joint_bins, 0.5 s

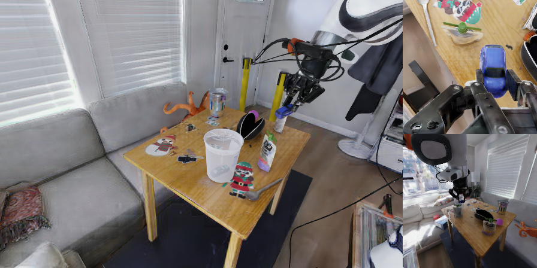R joints -25 -29 5 -131 22 108 101, 438 -63 198, 22 27 -94, 80 -59 2, 33. Camera 348 604 468, 46 -71 -53, -83 -55 2

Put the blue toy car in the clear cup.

134 144 152 147 116 126 156 0
